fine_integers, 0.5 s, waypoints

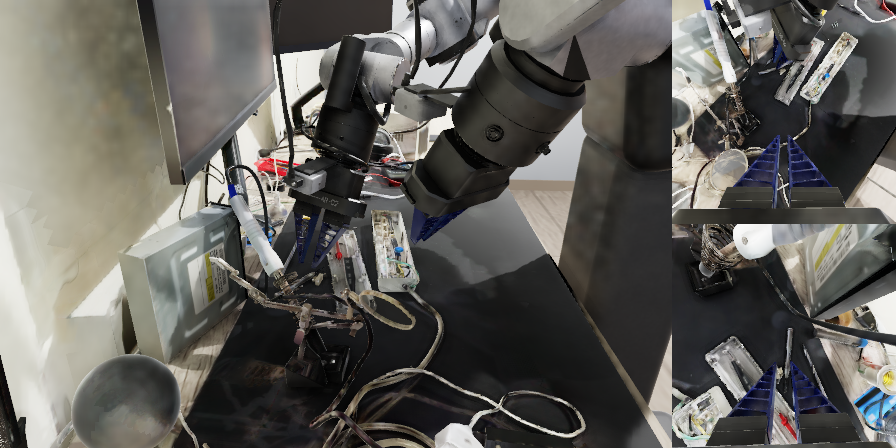R 439 78 46, 27 37 -89, 90 -42 10, 22. L 287 220 161, 37 -44 -82, -77 -64 0, 13. Camera 337 750 406, 8 -91 -41, -100 -9 -1
43855,7750,4556,-24287,-15904,-6618,2166,28741,22006,16051,25119,-11719,7988,1286

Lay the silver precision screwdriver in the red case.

45238,7642,4512,-25156,-14093,-7457,2182,28730,21991,16053,25126,-11699,7989,1323
